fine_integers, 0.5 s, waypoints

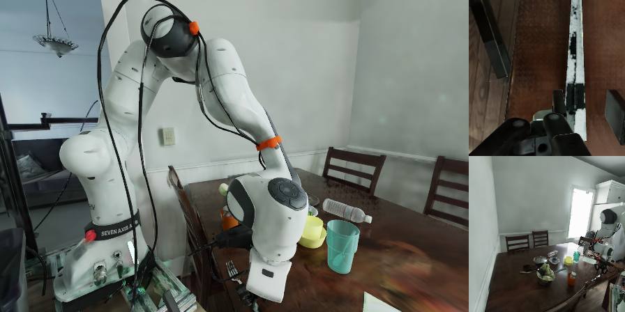R 195 -360 25, 9 27 -96, 95 -30 0, 35. Camera -115 -600 485, 70 69 -21, 70 -72 -3
19547,-35969,2546,-23808,-17522,-3420,3473

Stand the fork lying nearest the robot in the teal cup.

19077,-36130,1274,-23905,-17669,-3133,3402
